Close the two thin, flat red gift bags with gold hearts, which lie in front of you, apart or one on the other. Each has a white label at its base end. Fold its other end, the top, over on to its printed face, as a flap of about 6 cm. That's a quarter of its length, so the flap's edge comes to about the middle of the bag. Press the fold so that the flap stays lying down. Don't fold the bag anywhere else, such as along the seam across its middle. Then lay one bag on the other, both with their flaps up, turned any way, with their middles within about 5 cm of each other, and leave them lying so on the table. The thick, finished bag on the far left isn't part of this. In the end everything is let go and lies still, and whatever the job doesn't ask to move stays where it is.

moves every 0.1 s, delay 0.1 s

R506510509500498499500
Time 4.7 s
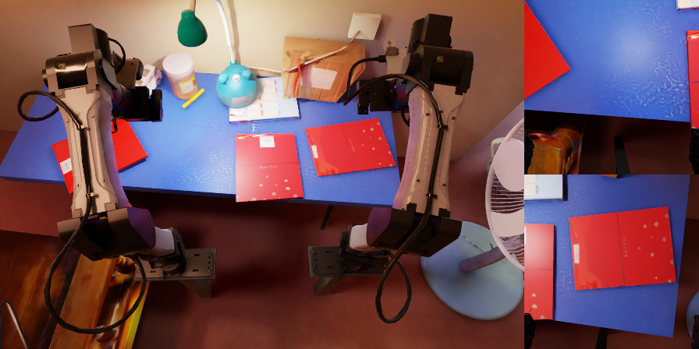C562 R566643375497587548600501503094 L431648371501590543600498501094

R511521518499495498500
R521544527494494499500
R529561534490493499500
R532571535487493501500
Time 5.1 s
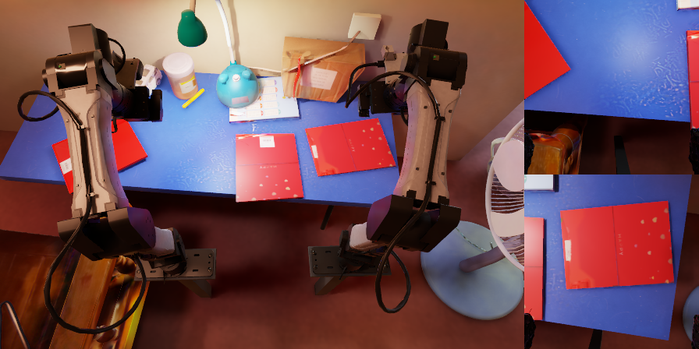C562 R570653379498591542600500505094 L431648371501590543600498501094

R531573534487493501500
R530572532487493502500
R530572529486493503500
R530573527485494503500
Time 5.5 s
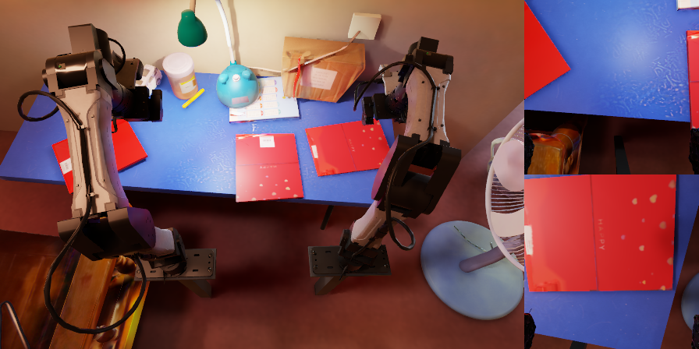C562 R579675387496597525600502508094 L431648371501590543600498501094

R531573525484495503500
R528559525487495502500
R527547524490496501500
R521532518493497501500
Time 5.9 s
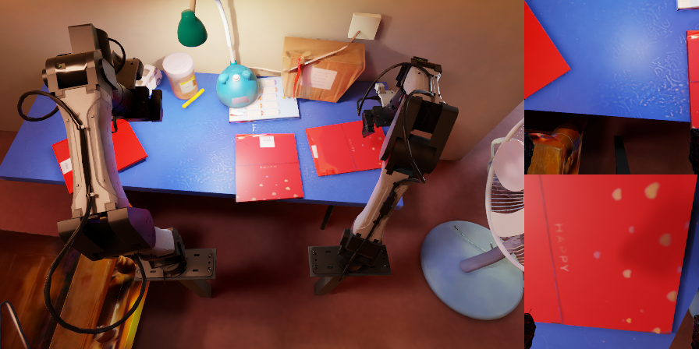C562 R587702395490599504599509511094 L431648371501590543600498501094

R516523512495498501500
R510511504496499501500
R506503500
R504499498
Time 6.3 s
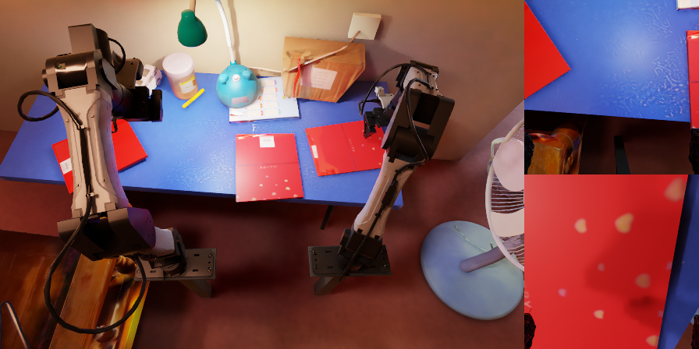C562 R592713401490599499599510512094 L431648371501590543600498501094

R503499496
R502499496
R501500495
R500501494497500501500
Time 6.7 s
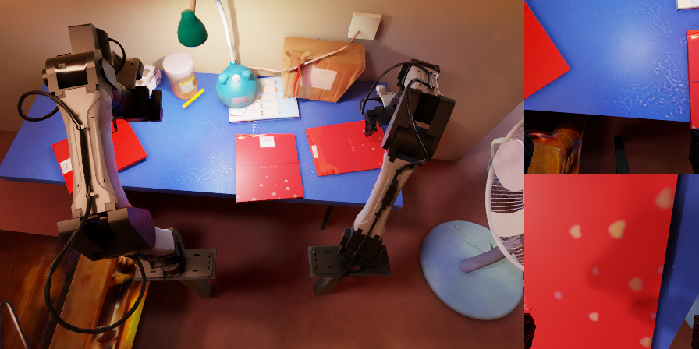C562 R593712402490600500599510513094 L431648371501590543600498501094

R498501493497500501500
R498501494
R498501496
R499501497
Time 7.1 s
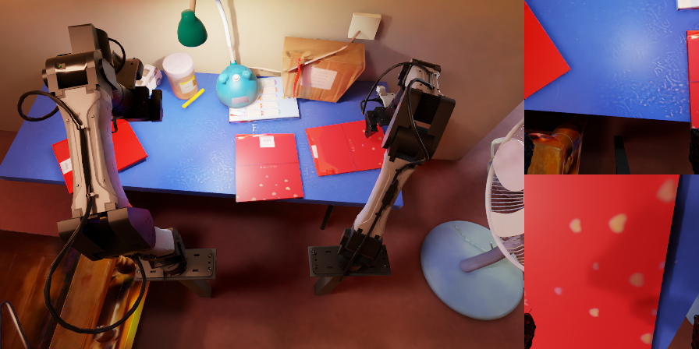C562 R592712401489599498599511513094 L431648371501590543600498501094

R499501498
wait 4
R499504498
R498506498
R499507499
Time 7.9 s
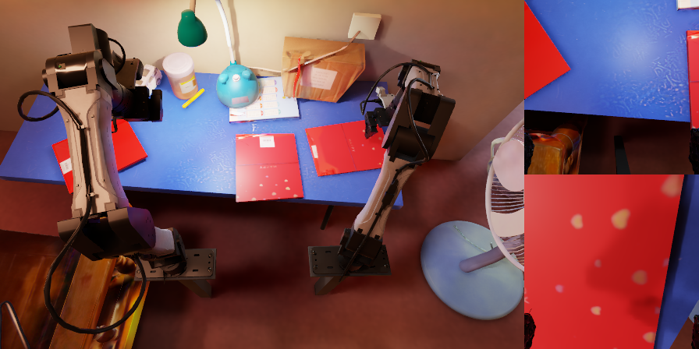C562 R592713400489599497599512512094 L431648371501590543600498501094

R500506502
R501507504503500498500
R502507506504500498500
R502507508504500497500
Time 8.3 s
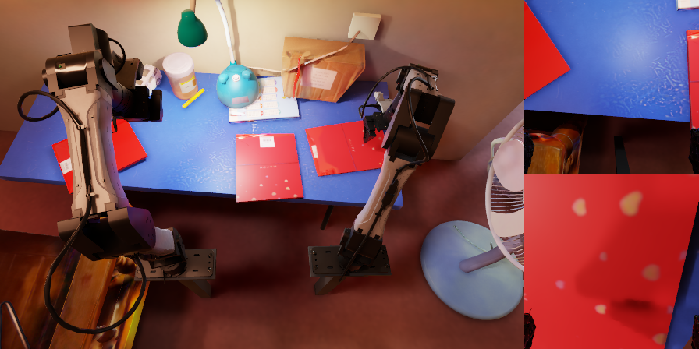C562 R591716398488599494598513512094 L431648371501590543600498501094

R502505509505500497500
R502505509505500497500
R501506509504500498500
R502506511505500497500
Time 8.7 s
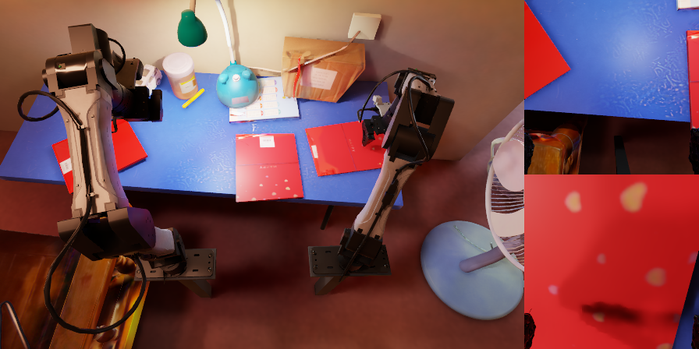C562 R591718397488599493598513512094 L431648371501590543600498501094

R502505511505500497500
R501507510504500498500
R501508510504500498500
R501508510504500498500
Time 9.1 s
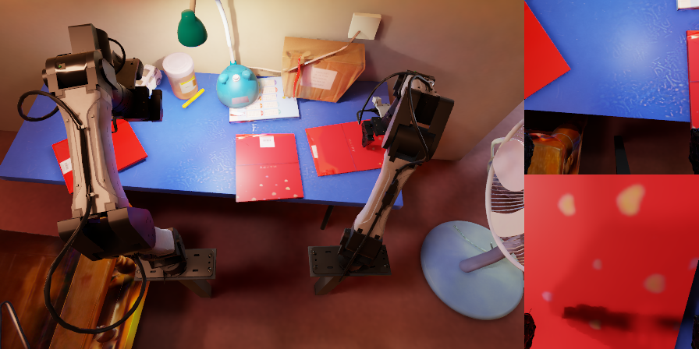C562 R591719397489599495599512512094 L431648371501590543600498501094

R501510509503500499500
R501511509503500499500
R500500500500500500500
hold
R500500500
hold
R492499500
R487499499
R484499499
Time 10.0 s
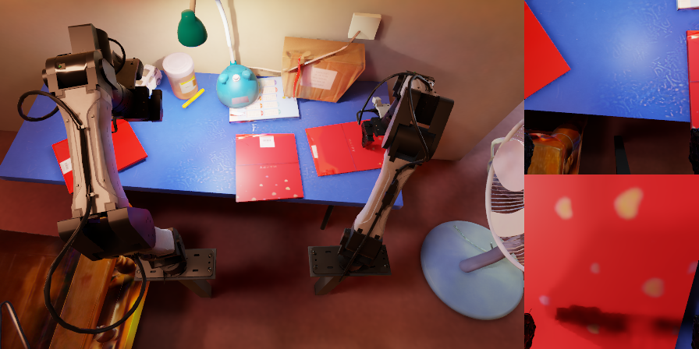C562 R591720397489599495599511512094 L431648371501590543600498501094

R485499498
R487499500
R489502501
R491505502
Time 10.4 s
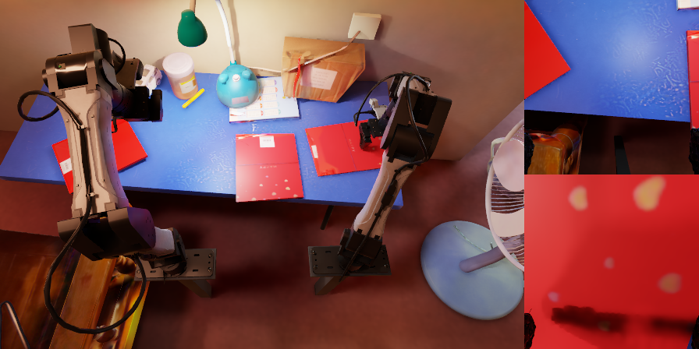C562 R590720396491599493599510513094 L431648371501590543600498501094

R491507502
R491510502
R491513502
R491514502
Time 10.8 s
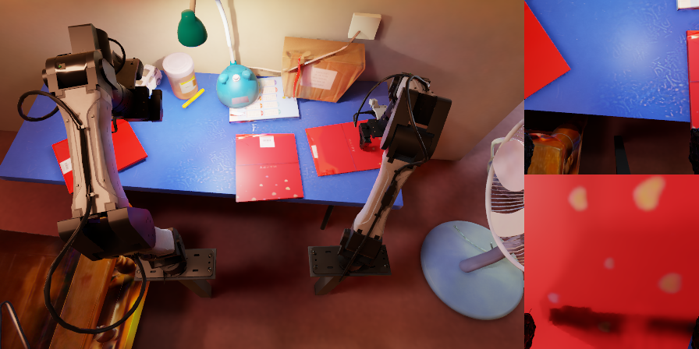C562 R590720396491599494599509513094 L431648371501590543600498501094

R491514502
R491514502
R491514502
R491514502
R491513502
R491514502
R491514502
R491514502
R491514502502501503500
R490515502504501503500
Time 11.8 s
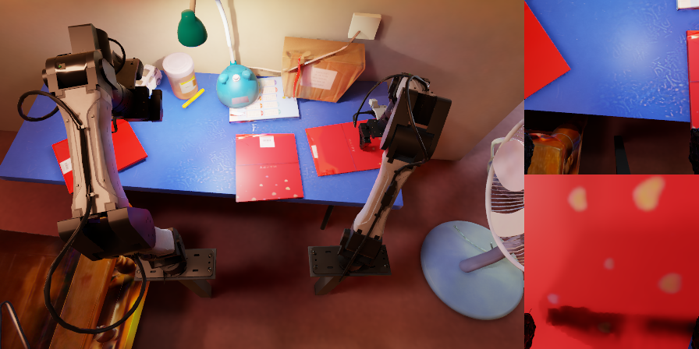C562 R590720396492600495599509513094 L431648371501590543600498501094

R490517502504501500500
R491519502503501498500
R489518502502501495493
R487517502501501493493
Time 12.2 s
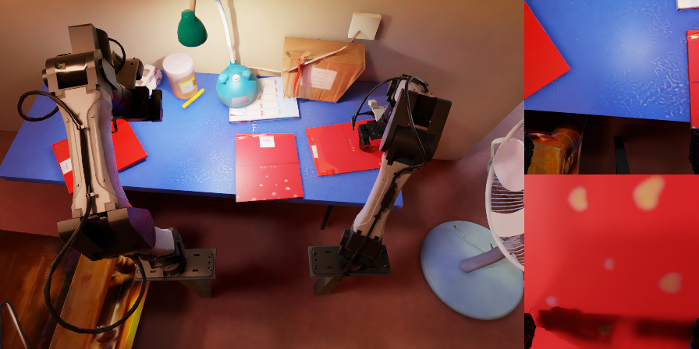C562 R590721396496600498599504513093 L431648371501590543600498501094

R485515502502501492490
R485512501501501490493
R487510502501501485489
R490509502501501481492
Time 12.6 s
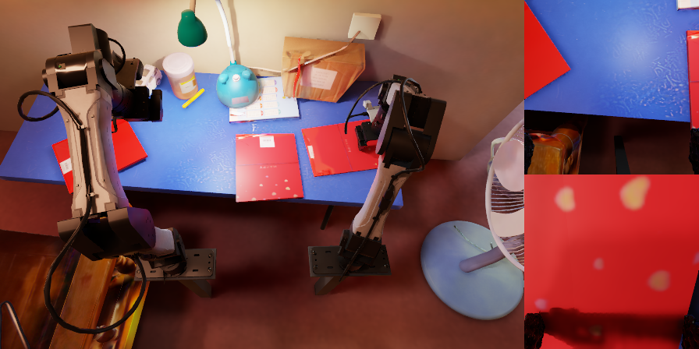C562 R587721396504600501599495513081 L431648371501590543600498501094

R492508501502501477490
R494507501503501475494
R496507501503502474492
R497507500503503473494
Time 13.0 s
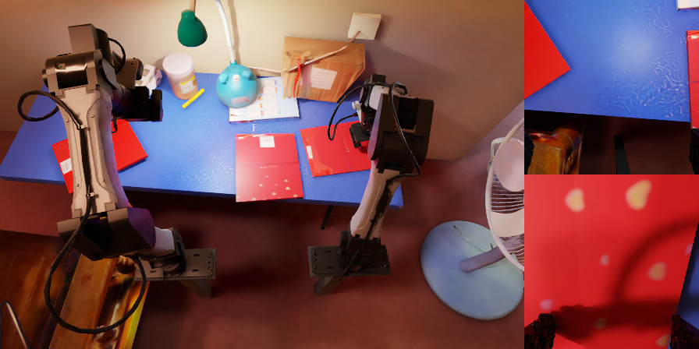C562 R585719396528596504595472515068 L431648371501590543600498501094

R497508500504504473492
R498509499504504473494
R500509499504504478500
R502510499504504482500
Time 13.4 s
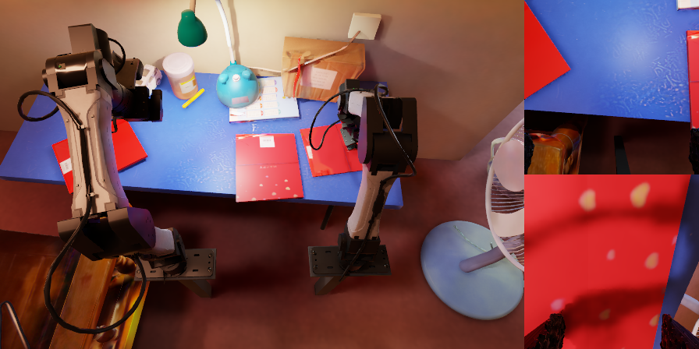C562 R583717396553585507583447515058 L431648371501590543600498501094

R502511500504504489500
R502514500503503494500
R502516500502503498500
R501517500502503499500
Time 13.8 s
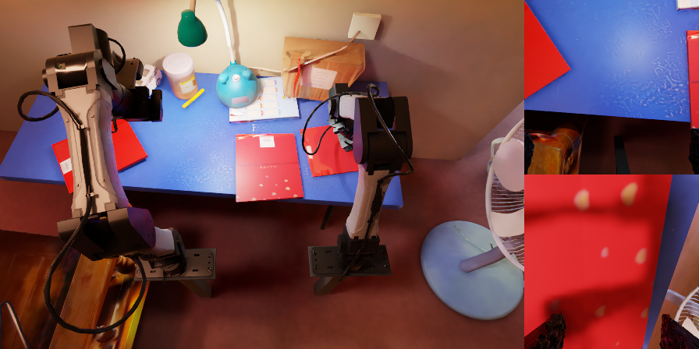C562 R583716396562578508577437513058 L431648371501590543600498501094

R500500500500500500500
R500500500
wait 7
R494494496497499504500
R489488491493497509500
R483489493492496528536
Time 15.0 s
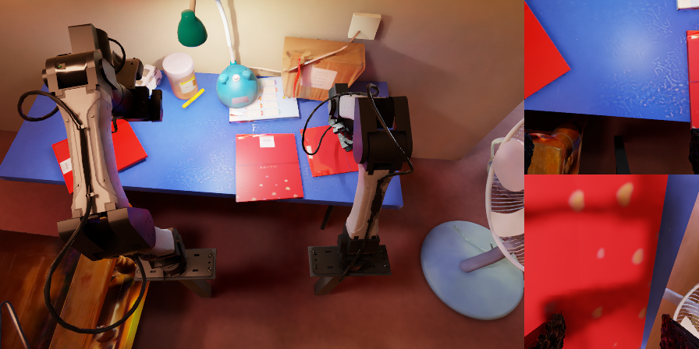C562 R583716396563578507576437514058 L431648371501590543600498501094

R479489499493496547536
R484490505496499557519
R487491508497500559500
R491494512499500549500
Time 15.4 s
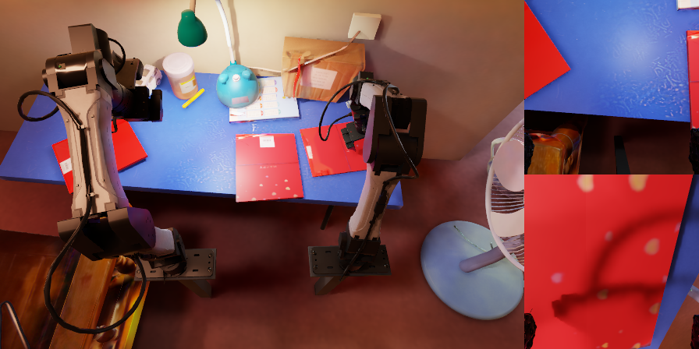C562 R585713395531595499594470516093 L431648371501590543600498501094

R493500512499500540500
R494504510499499527500
R498501513501500517500
R497497512503500510500
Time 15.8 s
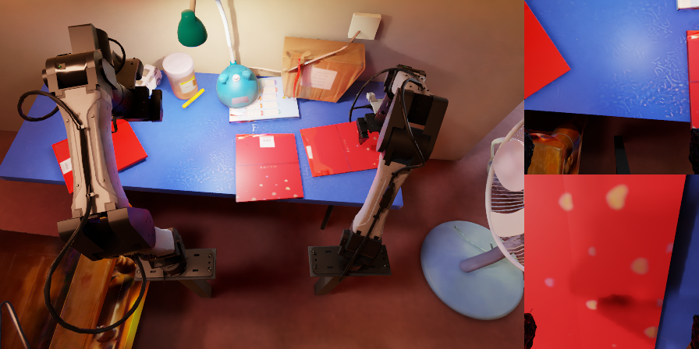C562 R588715398497600495599504512093 L431648371501590543600498501094

R495494510504500507500
R494494508503499505500
R494494508503499504500
R496494509503499503500
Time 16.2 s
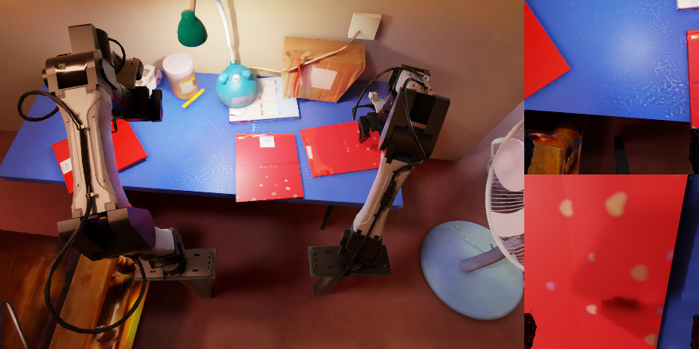C562 R588715398493600495599508512093 L431648371501590543600498501094

R496495509504500503500
R497496508503500502500
R497499505
R499499504
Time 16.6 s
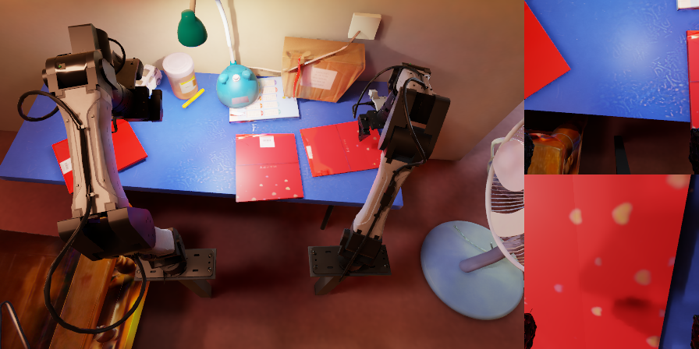C562 R587714400490599497599510512093 L431648371501590543600498501094

R499500502
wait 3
R499504500
R500506500
R500509499
R500512499
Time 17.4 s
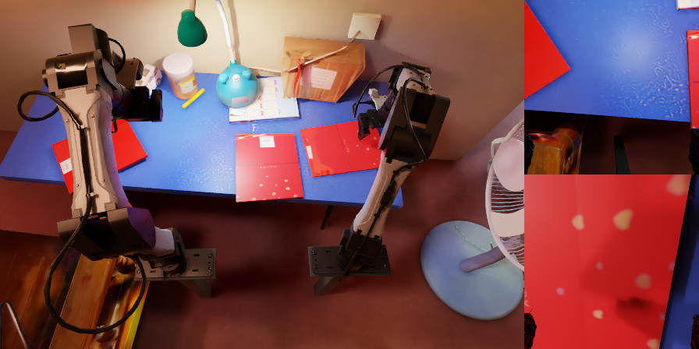C562 R587714400490599497599511512093 L431648371501590543600498501094

R500513499
R500516499
R500517499
R500517500
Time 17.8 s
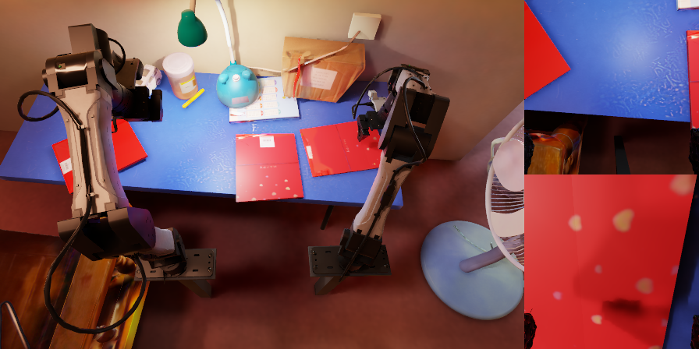C562 R587716400490599497599511512093 L431648371501590543600498501094

R500514500
R500514501
R500514500
R500514500
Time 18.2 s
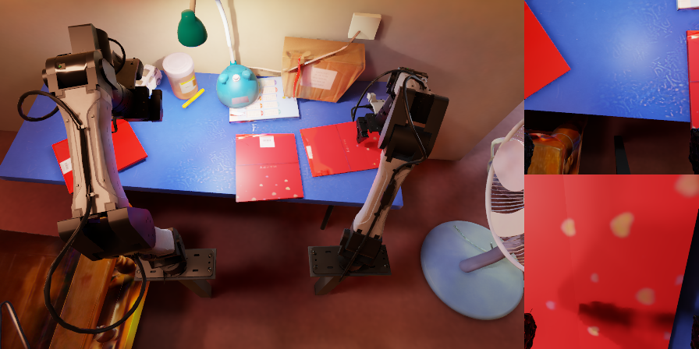C562 R587718400490599497599511512093 L431648371501590543600498501094

R500515499
R500515500
R500514499
R500500500
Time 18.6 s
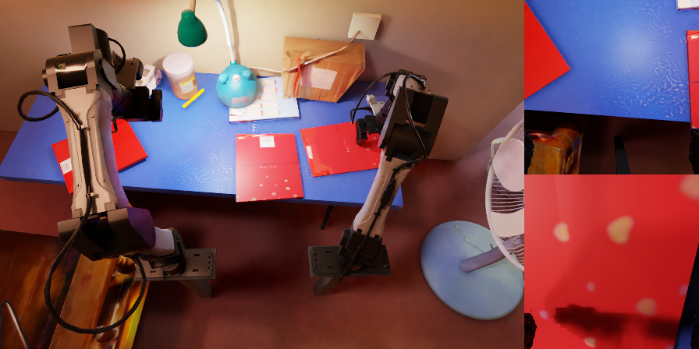C562 R587720400490599497599511512093 L431648371501590543600498501094

hold
R500499500
hold
R493499499
R487499499
R485499498
R485499498
R488499497
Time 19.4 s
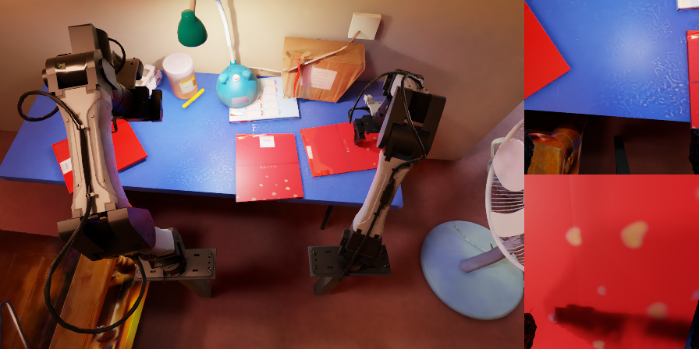C562 R585721400490599496599510513093 L431648371501590543600498501094

R492502497
R494505496
R494507496
R494510497
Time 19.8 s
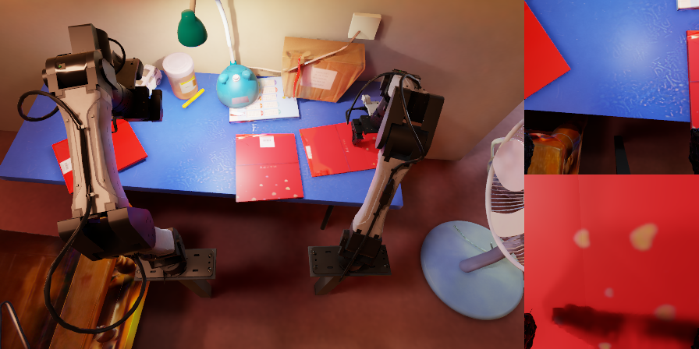C562 R584721400490600497599510513093 L431648371501590543600498501094

R494513496
R494514496
R494514496
R494514496
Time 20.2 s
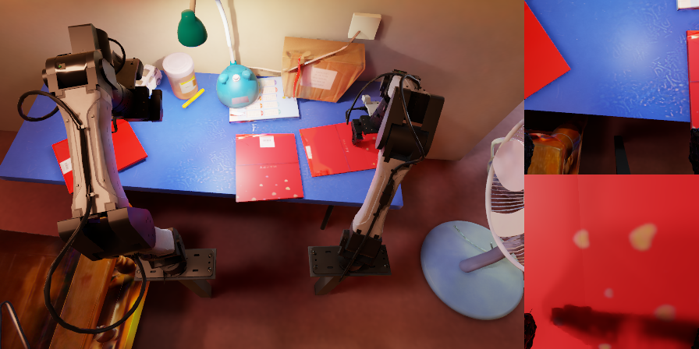C562 R584721400491600498599509513093 L431648371501590543600498501094

R494513496
R494513496
R494513496
R494513496
R494513496
R494513496
R494515496499500501500
R494518496
R494520496499500498500
R494522496499500495500
R492522494499500492494
R491520494499500491494
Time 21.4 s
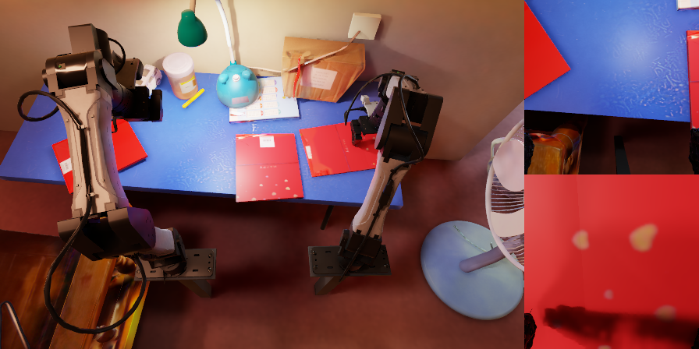C562 R584721400495600498599505513092 L431648371501590543600498501094

R489518495500500490490
R489515495500501489493
R491512494499501483489
R492509494500501475493
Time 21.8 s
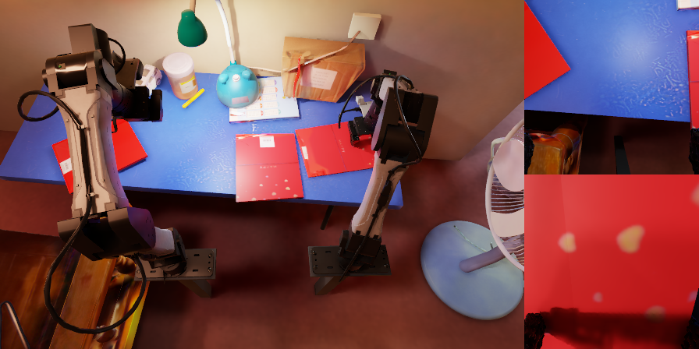C562 R582722401500600500599500514081 L431648371501590543600498501094

R494507493501501469490
R498507493501502469493
R505508492502504469491
R506508491502505470494
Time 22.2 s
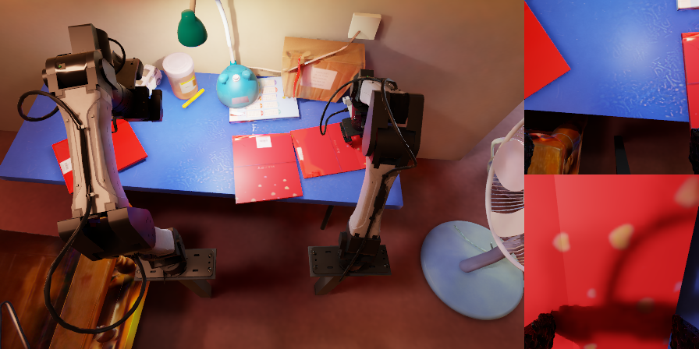C562 R578719401525597504595475516068 L431648371501590543600498501094

R506509490502505470492
R507509490502505469494
R508510490502505473500
R511510490502505476500
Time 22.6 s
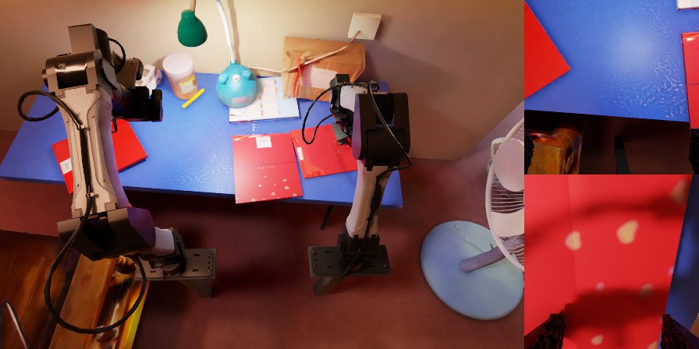C562 R576718401549587507585450516059 L431648371501590543600498501094

R511512491501505483500
R511514491501505489500
R511516491501505493500
R510518491500504495500
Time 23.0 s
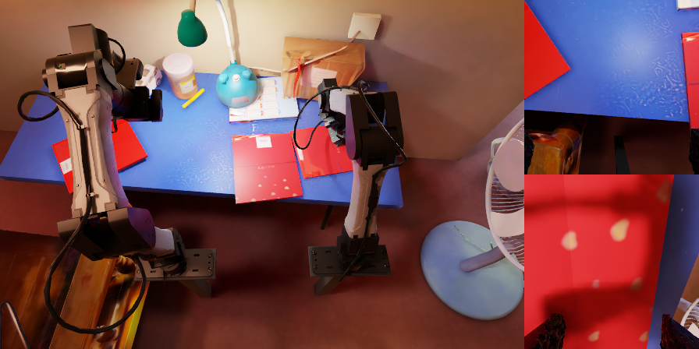C562 R576717401560579509578439514059 L431648371501590543600498501094

R500500500500500500500
hold
hold
hold
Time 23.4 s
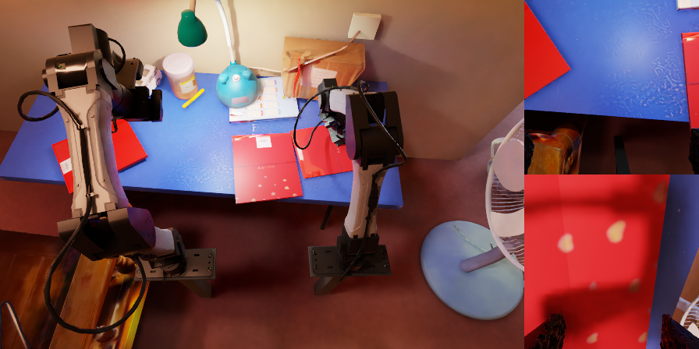C562 R576717401561579509578439513059 L431648371501590543600498501094

hold
hold
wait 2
R497496497498499503522
R492492494495497506522
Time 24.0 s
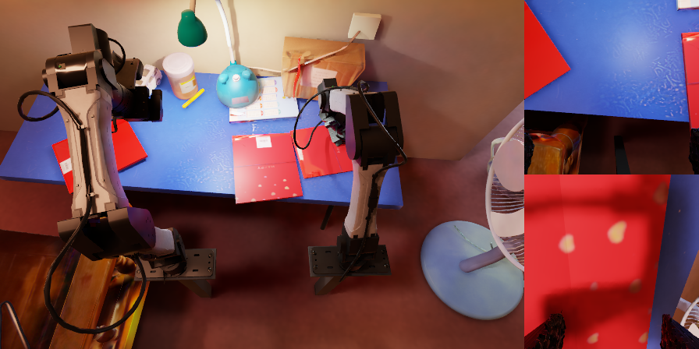C562 R577716401561578509577438513063 L431648371501590543600498501094

R486497492493495524525
R481504489491494541515
R483503486490495551508
R485500484490496553500
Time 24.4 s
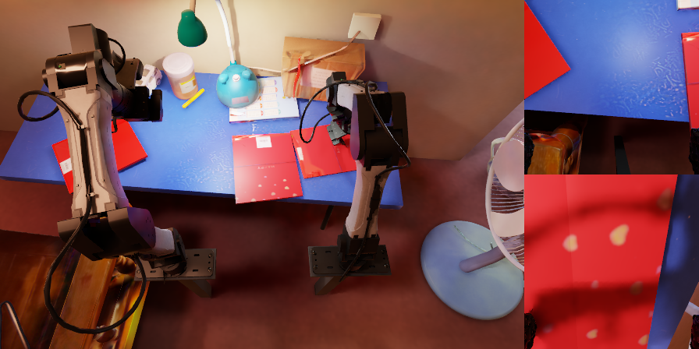C562 R576716402544590506588456517093 L431648371501590543600498501094

R492494490494497547500
R500491498497499541500
R504501502499500524500
R504510501500500510500
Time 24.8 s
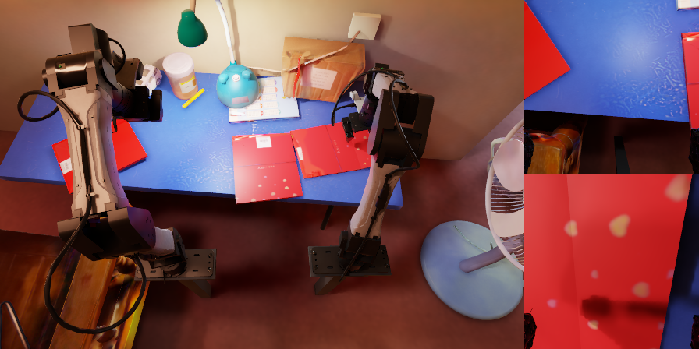C562 R580716401503600501599497516093 L431648371501590543600498501094

R498512497
R494512498
R495514498
R495515498
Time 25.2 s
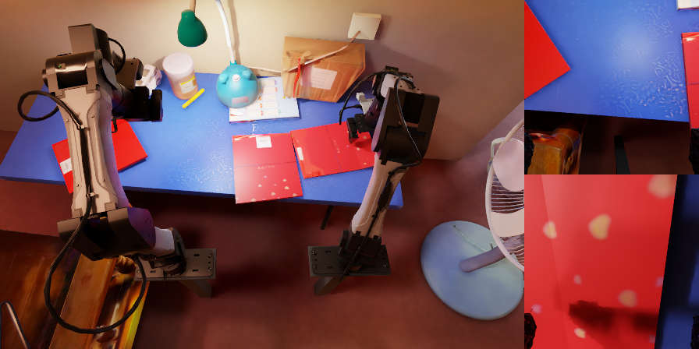C562 R581718401497600499599503514093 L431648371501590543600498501094

R496514499
R497514499
R497513498500498500500
R497514496
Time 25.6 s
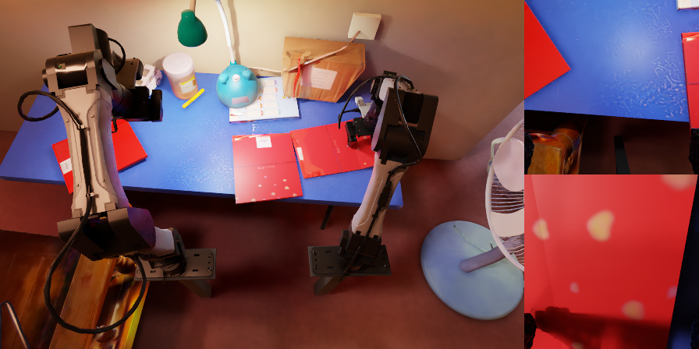C562 R581722400497600499599503514093 L431648371501590543600498501094

R497513496
R496513495
R496513495
R497513495
R496513495
R496513495
R496513495
R496513495
R496517498499499496500
R495524500500499492500
R493529500500499490489
R492531499501500489489
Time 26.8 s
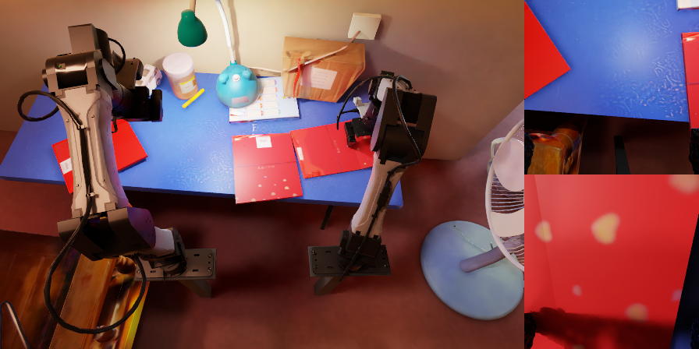C562 R580722400499600499599501516091 L431648371501590543600498501094

R493534499501500486488
R494537499501501485493
R495535500501501483493
R495535500502502482495
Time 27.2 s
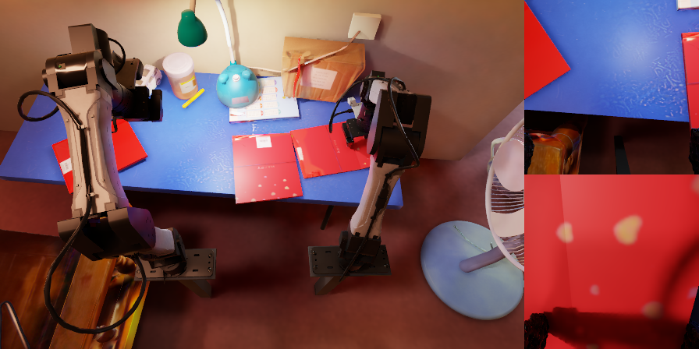C562 R579721400509600502598491517077 L431648371501590543600498501094

R495534500502502479492
R494534499502501478494
R494534498502501476493
R492534498503501476495
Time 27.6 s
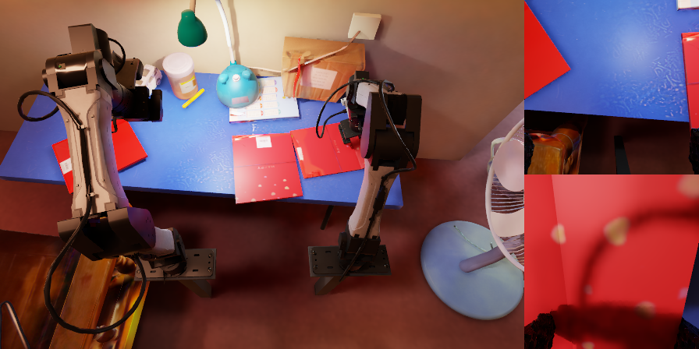C562 R579719400531595505593468516070 L431648371501590543600498501094

R492534498503501477494
R492535497504502479500
R492537496503502482494
R492538494503503485500
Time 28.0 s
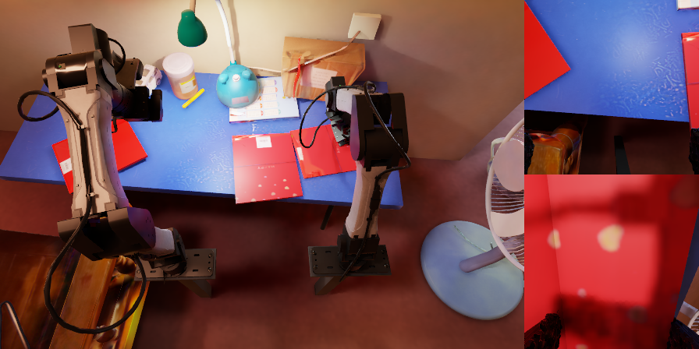C562 R578717401555583509581444516063 L431648371501590543600498501094

R492539493502503492500
R492540491
R492542491500502505500
R492543491499502508500
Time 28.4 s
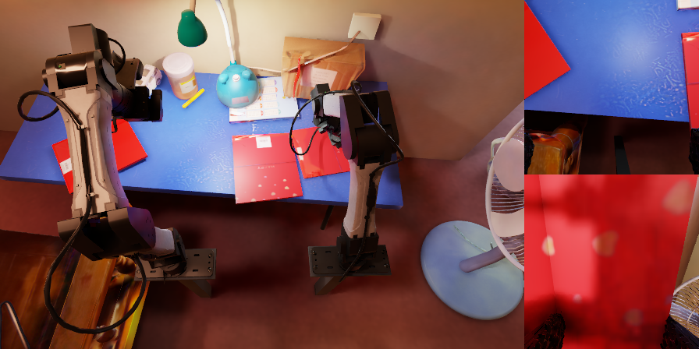C562 R578716402572568513567427514059 L431648371501590543600498501094

R492543491499502509500
R492544491499502510500
R500500500500500500500
hold
R500501500
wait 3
R499502501
hold
R494505497496500513515
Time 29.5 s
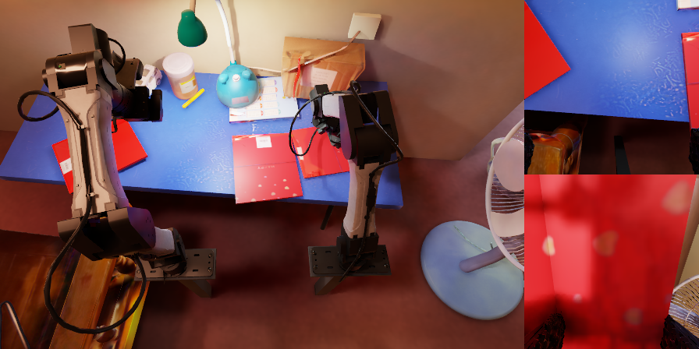C562 R578716402573567513566426514059 L431648371501590543600498501094

R488509493491499526515
R482509491489498542509
R474510489489497554500
R470505487489496559500
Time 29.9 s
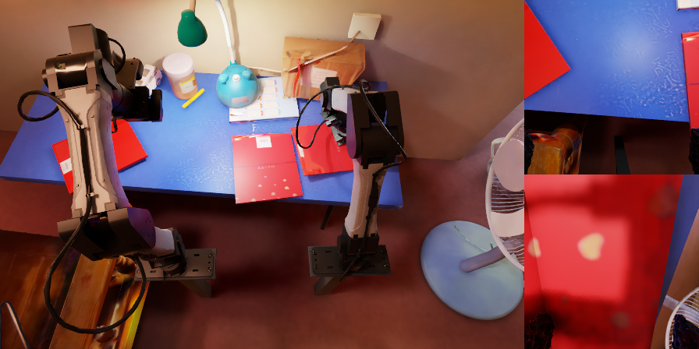C562 R579716402559580508579440516072 L431648371501590543600498501094

R469498486490495558500
R475491487491496554500
R483486491492497550500
R498492496494499538485
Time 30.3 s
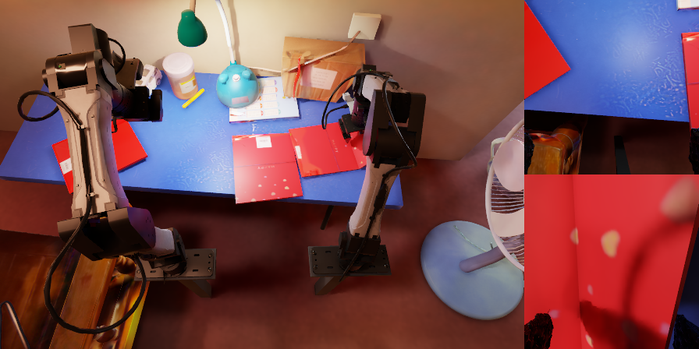C562 R576717401514599501597486518073 L431648371501590543600498501094

R507497498495501527485
R502497495496500516460
R495494494497498509460
R491493492497497505460
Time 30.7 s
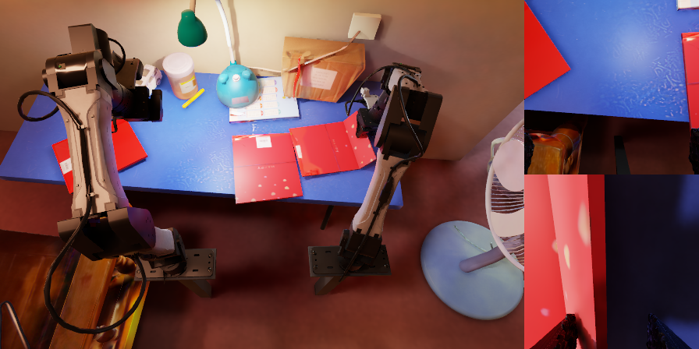C562 R581717404483599498598517513043 L431648371501590543600498501094

R493493493498497503477
R499496494498498499490
R502499493498498497500
R501499494498498497500
